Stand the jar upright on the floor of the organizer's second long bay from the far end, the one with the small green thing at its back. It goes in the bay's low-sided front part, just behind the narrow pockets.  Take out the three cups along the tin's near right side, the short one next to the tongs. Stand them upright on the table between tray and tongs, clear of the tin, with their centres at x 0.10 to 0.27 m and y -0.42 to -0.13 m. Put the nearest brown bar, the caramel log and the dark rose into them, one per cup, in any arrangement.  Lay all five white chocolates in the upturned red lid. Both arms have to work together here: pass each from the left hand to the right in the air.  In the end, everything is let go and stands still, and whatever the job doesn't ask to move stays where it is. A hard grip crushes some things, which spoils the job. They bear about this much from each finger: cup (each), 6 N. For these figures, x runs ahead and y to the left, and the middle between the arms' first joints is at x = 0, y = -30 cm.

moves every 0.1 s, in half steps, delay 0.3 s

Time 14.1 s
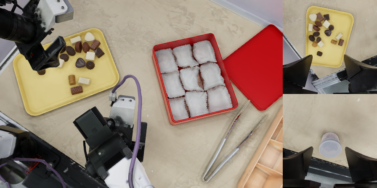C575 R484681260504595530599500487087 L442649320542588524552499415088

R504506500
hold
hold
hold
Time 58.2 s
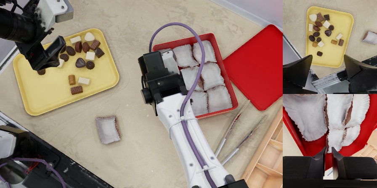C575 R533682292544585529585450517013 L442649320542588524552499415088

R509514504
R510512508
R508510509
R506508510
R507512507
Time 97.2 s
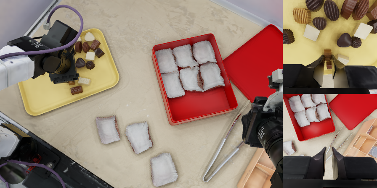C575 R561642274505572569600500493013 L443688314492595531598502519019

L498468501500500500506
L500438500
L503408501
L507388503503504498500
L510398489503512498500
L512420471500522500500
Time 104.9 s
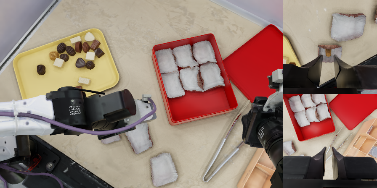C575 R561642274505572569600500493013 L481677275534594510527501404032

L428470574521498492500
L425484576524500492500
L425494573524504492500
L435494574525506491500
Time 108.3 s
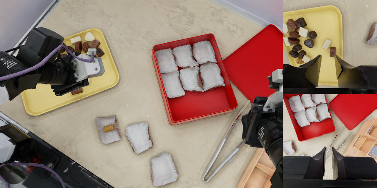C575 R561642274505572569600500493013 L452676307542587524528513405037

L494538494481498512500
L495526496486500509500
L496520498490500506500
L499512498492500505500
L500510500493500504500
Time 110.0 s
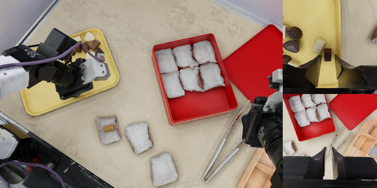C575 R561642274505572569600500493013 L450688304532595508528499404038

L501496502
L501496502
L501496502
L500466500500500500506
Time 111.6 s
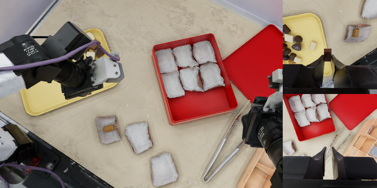C575 R561642274505572569600500493013 L462668296532594504522497402020

L558498475509484499500
L561498473508484497500
L577496465510486496500
L564496474508488495500
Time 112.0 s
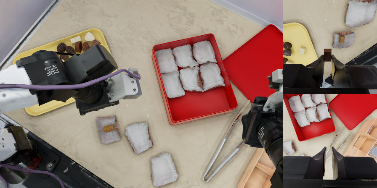C575 R561642274505572569600500493013 L471668286530595503522496403020

L564496474508486495500
L567496472508484495500
L580496462508486495500
L565496468508488495500
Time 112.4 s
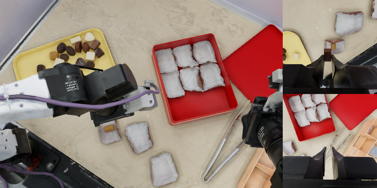C575 R561642274505572569600500493013 L480669280529596504523497403020

L561498473508488495500
L557498478508486495500
L561498476508488495500
L557500474508490495500
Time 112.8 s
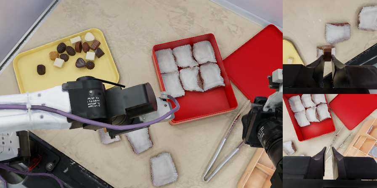C575 R561642274505572569600500493013 L489669273529596504523497403020

L543498482507490493500
L532504494507490493500
L523512499507490493500
L520516502508492495500
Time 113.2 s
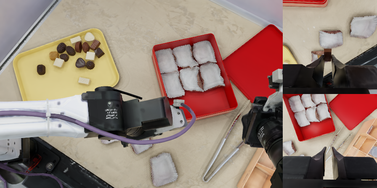C575 R561642274505572569600500493013 L496670268528596505525498403020

L517520501508494495500
L513522499507494496500
L510524501508494497500
L506530498508494497500
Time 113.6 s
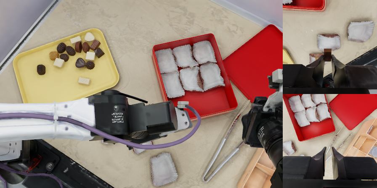C575 R561642274505572569600500493013 L499671268529595506527498404020

L502528499507496500500
L500522500507496500500
L501516502507496500500
L499512503506496498500
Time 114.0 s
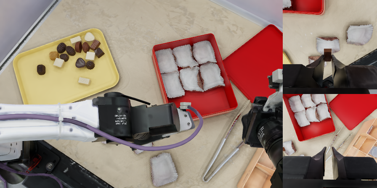C575 R561642274505572569600500493013 L501672267531595506527498404020

L499512503506496498500
L499512503507496500500
L498510501507496500500
L498506501504496500500
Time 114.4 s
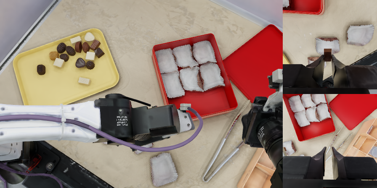C575 R561642274505572569600500493013 L501673267531595507527498404020

L498504501
hold
hold
hold
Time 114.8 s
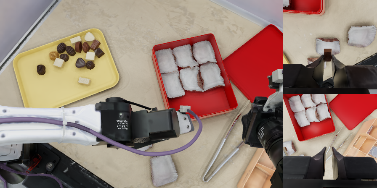C575 R561642274505572569600500493013 L501675267531595509528500404020

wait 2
L498518501
L494540502
L494550502
L498548501
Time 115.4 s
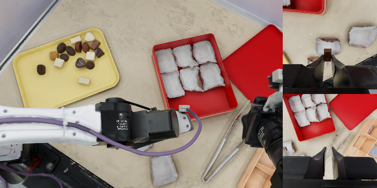C575 R561642274505572569600500493013 L501675267531595510529501404020

L510536501
L513530501
L510526501
L507524500
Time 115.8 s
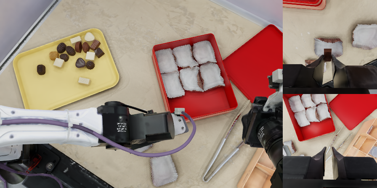C575 R561642274505572569600500493013 L498682267529595510529501404020

L504522500
L503522501
L503520501
L503518501
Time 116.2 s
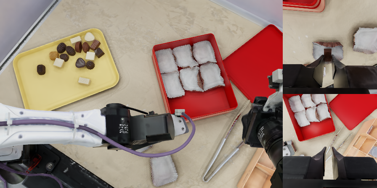C575 R561642274505572569600500493013 L500685267531595510529501404020

L503514501
L500510500
L498508501500502500514
L498506501501502502513
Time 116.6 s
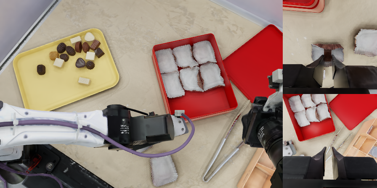C575 R561642274505572569600500493013 L500687267531594510529501404020

L497506499499502503510
L498504501
hold
hold
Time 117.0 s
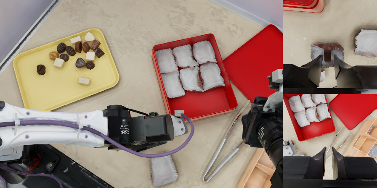C575 R561642274505572569600500493013 L500688267531594510529501404032

L503470501
L506440501
L510412501
L513392501
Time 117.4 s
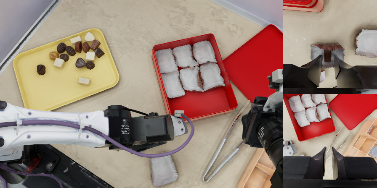C575 R561642274505572569600500493013 L500688267531595510529501404032

L497392507501496497521
L480400513501492497521
L457420529502480496515
L444438550503470493500
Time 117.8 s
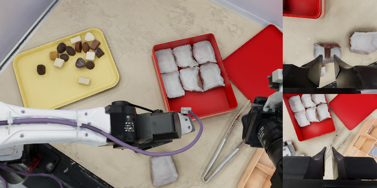C575 R561642274505572569600500493013 L503680267531595510529501404035

L433454566505458490500
L425472573506452487500
L438486551505462492500
L448488552504462488500
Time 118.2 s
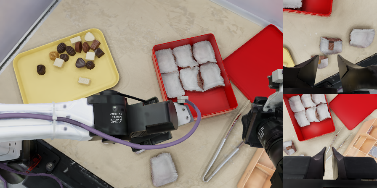C575 R561642274505572569600500493013 L500669272533593513536500407052

L453486556505460485500
L460488549505466485500
L458480557507460484500
L459480559507460481500
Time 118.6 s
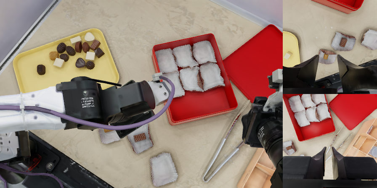C575 R561642274505572569600500493013 L490668280533592521553501415052

L465486550507466484500
L457486556507462484500
L457482560508460483500
L465486550507466484500
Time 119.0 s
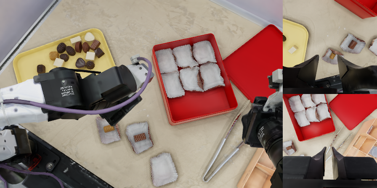C575 R561642274505572569600500493013 L482667288533590529567499426052

L457486556508462483500
L456484558510460482500
L463488550507466484500
L458484557508464483500
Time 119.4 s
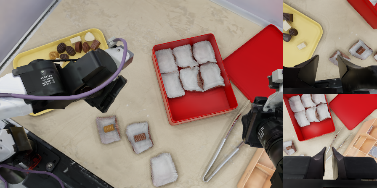C575 R561642274505572569600500493013 L475667296531588536579497438052

L457484560510462482500
L464488548508468486500
L462488552508466483500
L463488554508466483500
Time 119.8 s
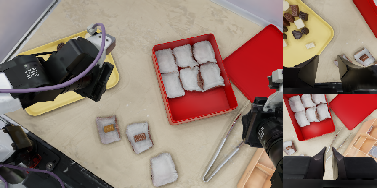C575 R561642274505572569600500493013 L468666303529585543588494452052

L466490547508470486500
L474502538501474490500
L485514526498482494500
L487520520495484496500
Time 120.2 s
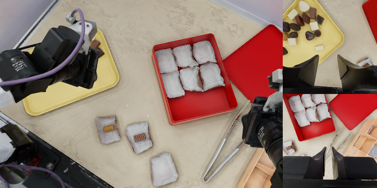C575 R561642274505572569600500493013 L460666311524583550594492468052

L491528513493488500500
L499526506493494500500
L504524502493496500500
L504522502493496500500
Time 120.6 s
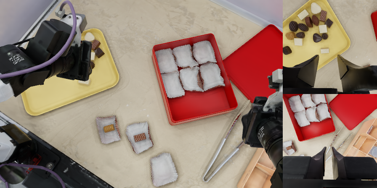C575 R561642274505572569600500493013 L457668315520584551597491477052

L504520502493496500500
L501520502494496499500
L502516503494496499500
L502514503
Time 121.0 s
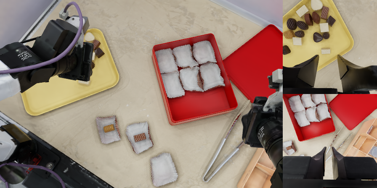C575 R561642274505572569600500493013 L456672315516587547597493478052

L504510502
L504504502
hold
hold
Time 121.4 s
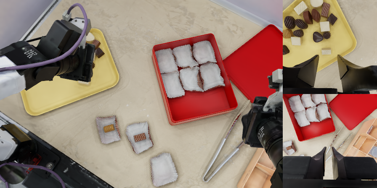C575 R561642274505572569600500493013 L456675315514588545598495479052

hold
hold
hold
hold
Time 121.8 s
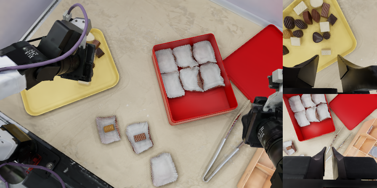C575 R561642274505572569600500493013 L456675315514588545598495479052

hold
hold
hold
L493516497493502507500
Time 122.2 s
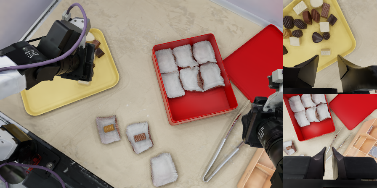C575 R561642274505572569600500493013 L457675316515588545598493481052

L490534495489504512500
L490534495489504512500
L490534492489504512500
L492528491489504509500
L490530492489504512500
L490532492489504512500
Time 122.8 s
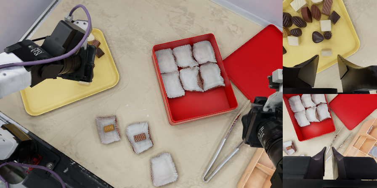C575 R561642274505572569600500493013 L456679315512590541598495482052

L493524493492504510500
L494518494493506507500
L494516494493506507500
L493518493493506507500
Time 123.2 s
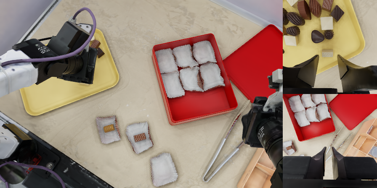C575 R561642274505572569600500493013 L455683314508593536598498482052

L493520493494506509500
L493518493494506509500
L493516493494506509500
L494512494494506506500
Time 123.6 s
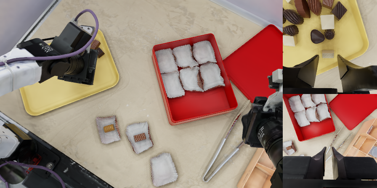C575 R561642274505572569600500493013 L454685314507594534598499482052

L495508496496506505500
L495506496498506504500
L495504496498506504500
L495506496496506505500
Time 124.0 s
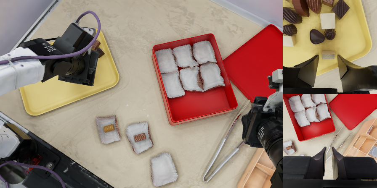C575 R561642274505572569600500493013 L454687313505595532598500482052

L495504496498504504500
L495504496
hold
hold
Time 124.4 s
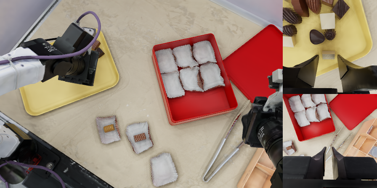C575 R561642274505572569600500493013 L454688313505595532598501481052

hold
hold
hold
hold
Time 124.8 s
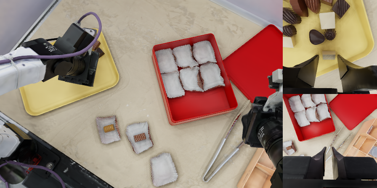C575 R561642274505572569600500493013 L454688313505595531598502480052

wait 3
R487498506494504513540 L499498498498500501477
R472498513489506528540 L499498498498500501477
R461496517483510541530 L500468500500500500484
R451500519482510549500 L503438501500500500495
R457506506483508541500 L504438502502500499495
R453506501482508542500 L511418510506500494495
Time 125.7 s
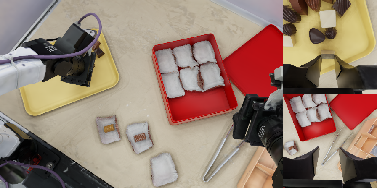C575 R560641275503573568599505491052 L453688312504595530598502480035

R450502503481510545500 L512414504506502494505
R445496511480510551500 L519410497506504487500
R442500513479512556500 L531410497509506480500
R440502510477512557500 L542422488512510471500
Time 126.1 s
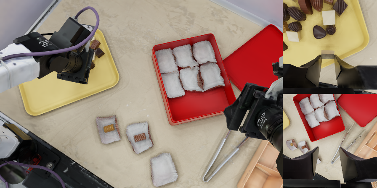C575 R555641278493577563597521485054 L453680312504595530598502480035

R439500508475512558500 L551434484514512465500
R438496511477512557500 L564440481517514459500
R438494511478512559500 L573446480518516453500
R438494511478512559500 L579452479520516449500
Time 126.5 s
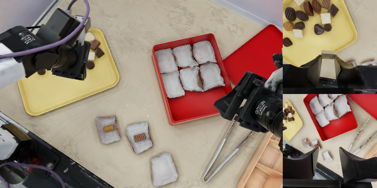C575 R548641281479579558589540477054 L455669312512593534597495478035

R438492511476512560500 L584452483522516446500
R439490512476510560500 L589446487523516443500
R439488512476510560500 L592440492524516440500
R439488512477510562500 L595436492525516439500
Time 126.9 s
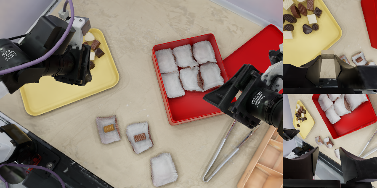C575 R541641283464577553575557467054 L462663307531587539593480470035

R438484513479510561500 L593434491524516437500
R439482515479512561500 L595430490526516436500
R439484520481512559500 L595424490526516436500
R439492520479510561500 L595418490528518435500
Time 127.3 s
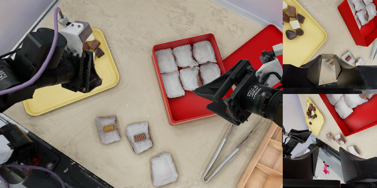C575 R535640285449572548557570457054 L470659303552574543584463461035

R436498519477508562500 L594414488527518434500
R437496521477508562500 L591410487528518432500
R439494520479508561500 L590404486527518431500
R440488521479508561500 L588398482529518430500
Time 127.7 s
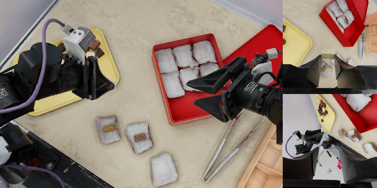C575 R529638288437562548536577447054 L480655300570556544571450451035

R441486523481508559500 L587394481529518430500
R456484516487504546500 L580396480528518432500
R471484511492500533500 L572402483526516436500
R484484505497498521500 L559404484522514441500
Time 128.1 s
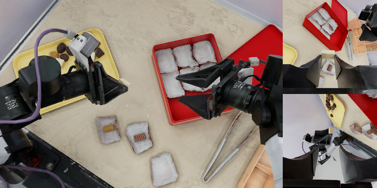C575 R521639291427550547512577438054 L489650297584535542554440441035

R488490500499496513500 L544410487520510452500
R490498495497494511500 L535414485517510456500
R489502493496494509500 L531422485516510462500
R490504492495494508500 L528436485514508465500
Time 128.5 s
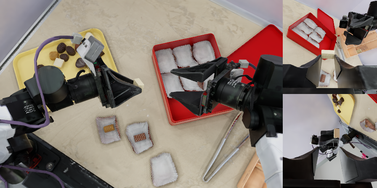C575 R518637293423541548500576435054 L498646295591515539538436434035

R492506495496496505500 L527446483511510469500
R495506496 L525446480511510469500
R497506499 L524444482510508468500
R500504500 L522446482511508469500
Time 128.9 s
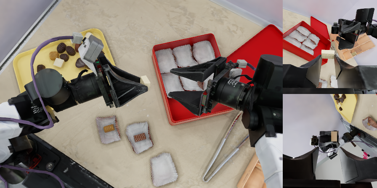C575 R517636293421539547498576435054 L502640295593503537530435430035

L515450483509508473500
L509452487507506477500
L505456490506504480500
L504462488505504482500
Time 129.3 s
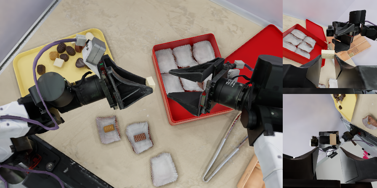C575 R517637293420538546498575434054 L504639294594495535524436427035

L504466488505504485500
L505472490504504488500
L503478493504502491500
L502486496501502494500
